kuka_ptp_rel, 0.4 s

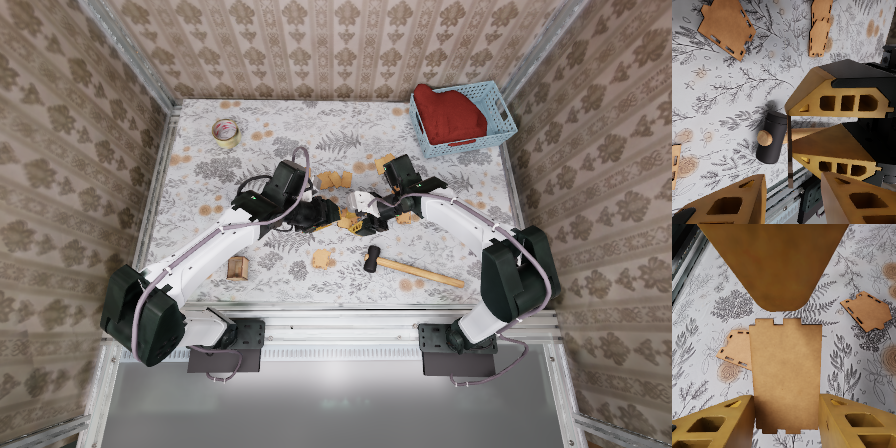R joints 26 105 68 -34 -52 -63, 284 -21 119, -16 80 -58, 98 17 -5, 30. L joints -33 89 63 -30 31 -52, 276 29 157, 11 -69 -71, 13 -70 70, 28. Camera 23 21 850, 33 0 -94, 2 -100 1

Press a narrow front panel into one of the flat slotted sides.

R: GRIP(18.8)
L: PTP_REL {A1 -1.11, A2 0.95, A3 -1.16, A4 3.26, A5 -1.11, A6 -1.15}
L: GRIP(27.6)
